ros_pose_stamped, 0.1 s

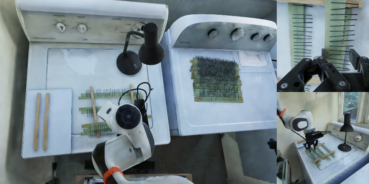R 338 145 65, 1 -2 -100, -98 -19 -1, 47. Camera 278 222 875, 26 -20 -95, 2 -98 21
pose: {position: {x: 0.3379, y: 0.1454, z: 0.0654}, orientation: {x: 0.770, y: -0.638, z: 0.009, w: 0.003}}
gripper: {position: 0.0473}

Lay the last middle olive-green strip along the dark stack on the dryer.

pose: {position: {x: 0.4249, y: 0.1351, z: 0.1171}, orientation: {x: 0.850, y: -0.523, z: 0.057, w: 0.027}}
gripper: {position: 0.0081}
